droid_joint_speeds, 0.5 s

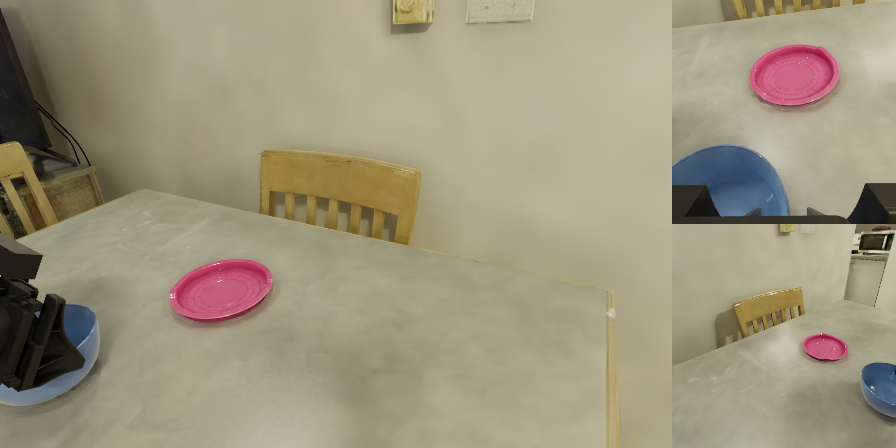R joints -1 101 43 24 -7 5, 426 15 69, 83 11 -55, 4 -99 -13, 40. Camera 283 -486 423, 76 48 -45, 51 -86 -6

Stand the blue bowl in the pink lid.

[0.00, 0.00, 0.00, 0.00, 0.00, 0.00, 0.46]
